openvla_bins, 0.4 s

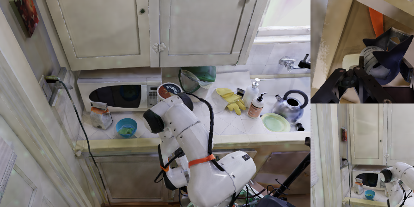R 242 472 1404, 34 66 67, -40 -54 74, 58. Camera 1077, 0 -68 -73

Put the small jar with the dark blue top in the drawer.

128 127 128 129 129 128 53
